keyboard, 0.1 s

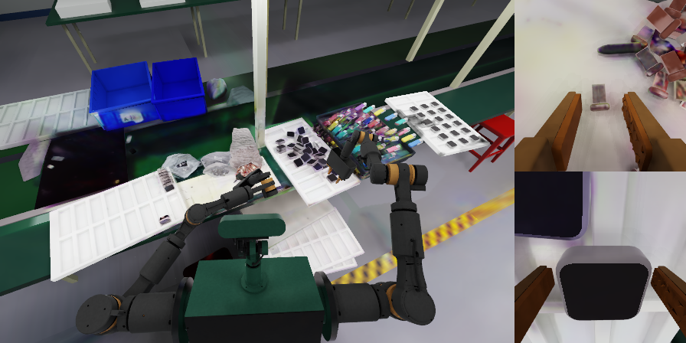R 394 961 716, -9 99 -5, 44 0 -90, 59. L -90 975 675, -43 81 39, 67 -1 74, 24. Camera 1001, 0 79 62, 100 0 0

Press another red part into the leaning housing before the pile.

R> x1 L> f1 x1
